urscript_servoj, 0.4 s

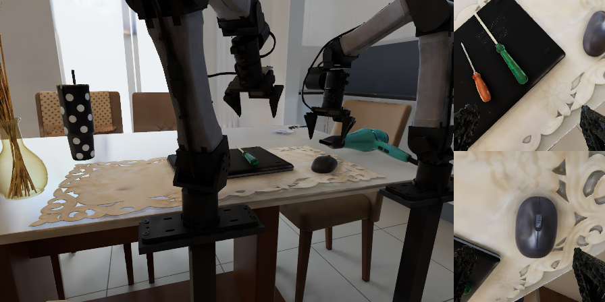R joints 14 95 68 -64 -8 67, 272 -180 95, -5 12 -99, -81 -58 -3, 93. L joints -40 71 61 -50 0 -1, 234 72 185, 37 -32 -87, -65 -76 1, 93. Camera -423 351 268, 92 -28 -26, -29 -96 0
servoj([0.2440, 1.6618, 1.1934, -1.1162, -0.1310, 1.1751]) # right
rq_move(4) # right
servoj([-0.7065, 1.2417, 1.0657, -0.8736, 0.0004, -0.0118]) # left
rq_move(2) # left

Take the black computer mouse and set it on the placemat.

servoj([0.2694, 1.6279, 1.2648, -1.2379, -0.0617, 1.2224]) # right
rq_move(3) # right
rq_move(1) # left
